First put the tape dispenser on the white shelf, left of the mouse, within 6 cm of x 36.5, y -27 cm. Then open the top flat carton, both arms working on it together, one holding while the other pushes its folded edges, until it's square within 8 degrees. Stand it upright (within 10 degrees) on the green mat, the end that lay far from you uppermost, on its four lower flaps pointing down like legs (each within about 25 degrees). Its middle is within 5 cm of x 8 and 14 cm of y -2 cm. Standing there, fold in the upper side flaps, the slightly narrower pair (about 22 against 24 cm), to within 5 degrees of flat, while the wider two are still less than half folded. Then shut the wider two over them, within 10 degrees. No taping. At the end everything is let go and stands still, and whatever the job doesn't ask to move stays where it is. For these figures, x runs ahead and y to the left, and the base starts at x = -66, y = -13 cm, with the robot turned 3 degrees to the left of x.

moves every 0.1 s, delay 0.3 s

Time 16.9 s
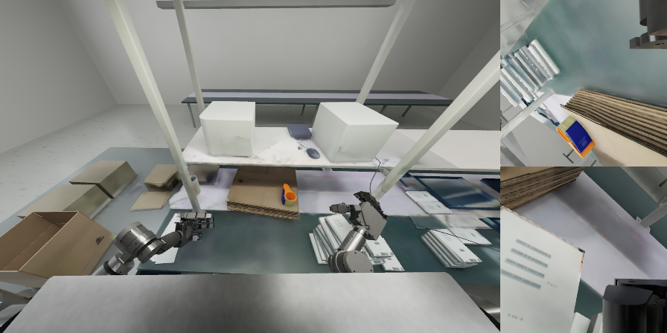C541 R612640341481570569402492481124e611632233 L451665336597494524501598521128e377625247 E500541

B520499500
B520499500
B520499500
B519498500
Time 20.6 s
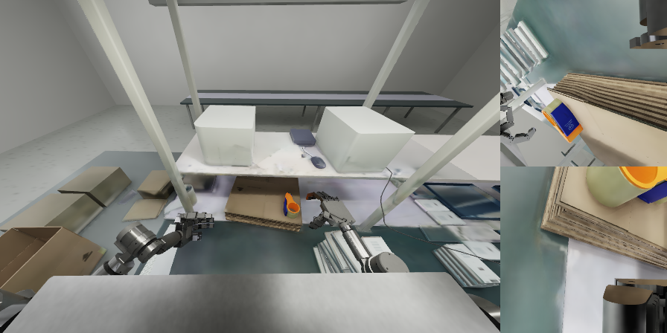C541 R580662344464592518458501409124e625630221 L450668335597494525501598521128e377628245 E500541

hold
hold
hold
Re498500499
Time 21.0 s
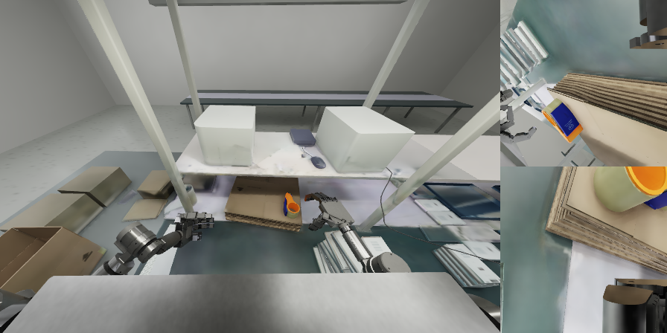C541 R579663343465592516461501408124e625629221 L450668335597494525501598521128e377628245 E500541

R497499502501497498500e498501501
R492498504503494495500e499501505
R488498506503491492500e499502508
R486497507504489490500e498502511
R483496508505487490500e498502513
R483498509505485487500e498503516
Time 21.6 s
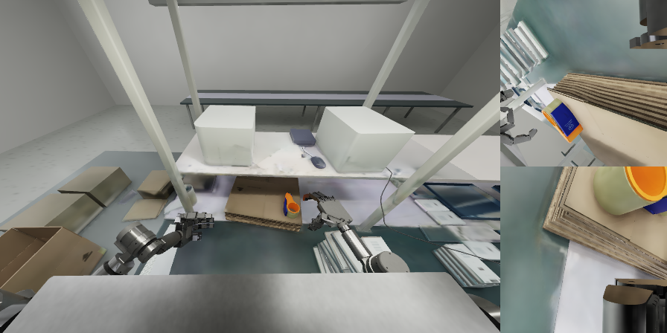C541 R577663344469594516468505406124e625630223 L450668335597494525501598521128e377628245 E500541

R482498508506483486500e498502518
R482498507507482485500e496502518
R481498507507481484500e500501521
R484499506508481483500e499501522
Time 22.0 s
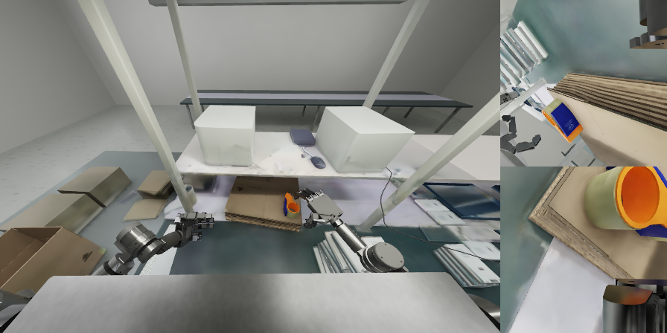C541 R570662347483597518491517402124e624631229 L450668335597494525501598521128e377628245 E500541

R487500505509481482500e498500521
R487501503508480483500e498500522
R490501502508480483500e497499523
R492501501508480484500e497498522
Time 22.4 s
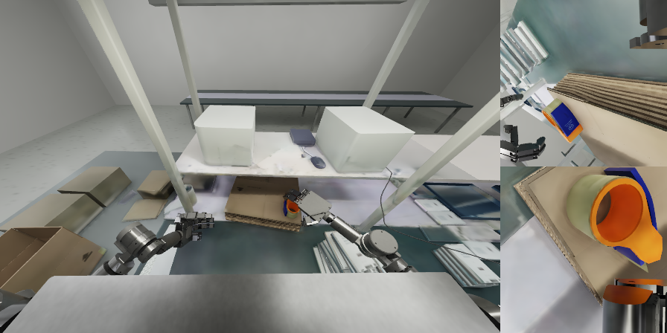C541 R562662349501596528524527407124e623632237 L450668335597494525501598521128e377628245 E500541

R494501500508480485500e498497522
R497501499508481486500e498497520
R499501498507482487500e497497519
R500501497506483488500e498496518
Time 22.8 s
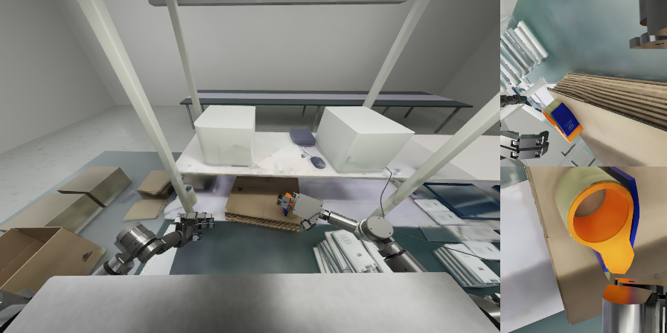C541 R559663350514589543558527424124e622631247 L450668335597494525501598521128e377628245 E500541

R501500497506485489500e498496516
R502501496505487491500e498496513
R502500496504488493500e498497512
R502499497502491494500e498497510
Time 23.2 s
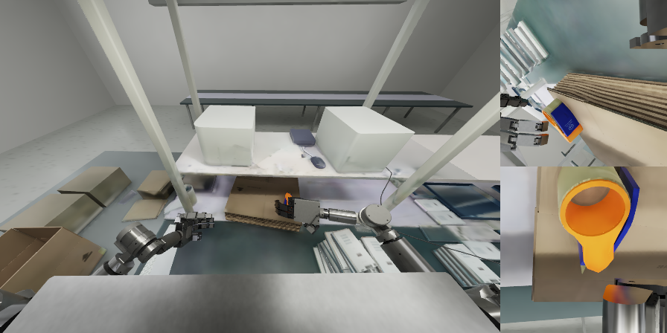C541 R558663349517580557581521445124e622630255 L450668335597494525501598521128e377628245 E500541

R501500498502494496500e499498507
R501500499501496498500e499499504
Re499499502
hold
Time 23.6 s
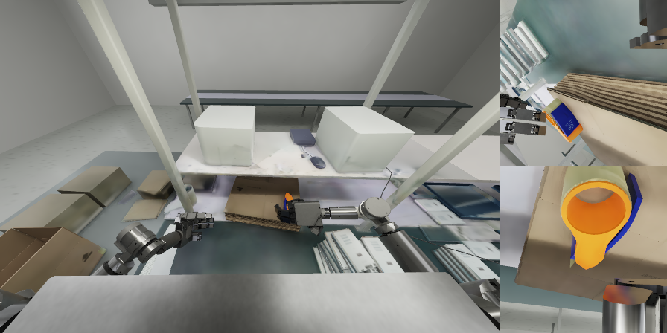C541 R560664348516575564590515460124e621628260 L450668335597494525501598521128e377628245 E500541

hold
hold
hold
R500504504500500500495
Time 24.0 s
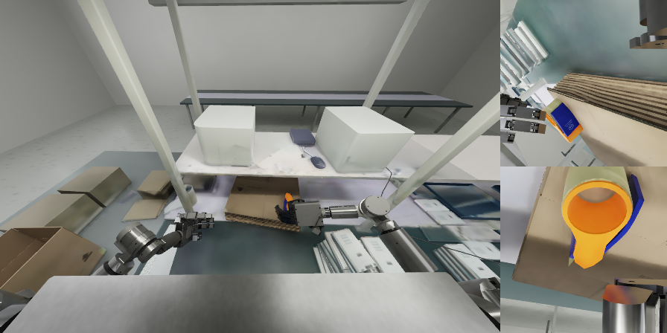C541 R560664348516575565592514462124e621628261 L450668335597494525501598521128e377628245 E500541

R500508508500500500495
R499509509
R499507506
R500507507
R501508509
R500508509
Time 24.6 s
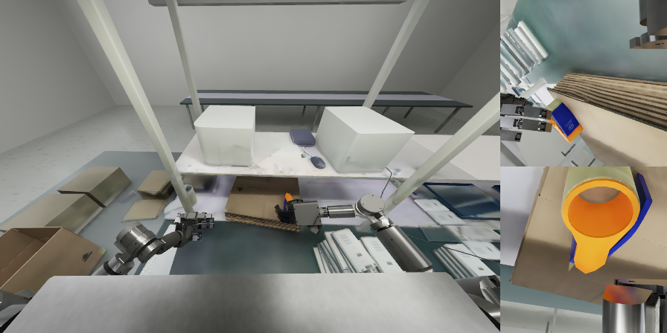C541 R560667350516575565592513462118e620627263 L450668335597494525501598521128e377628245 E500541

R500506506
R501505506
R501506507
R501505507
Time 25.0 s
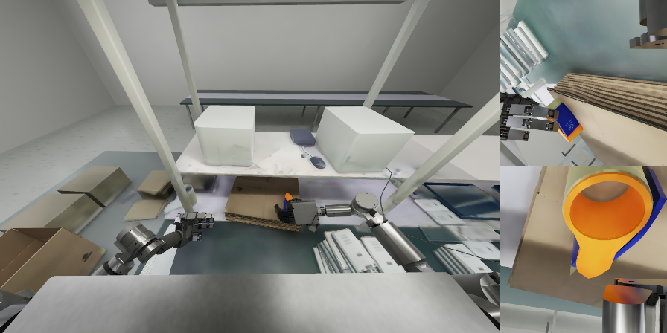C541 R560671354516575565592513462118e619626266 L450668335597494525501598521128e377628245 E500541

R501504506
R500502504
R500502503
R501503504
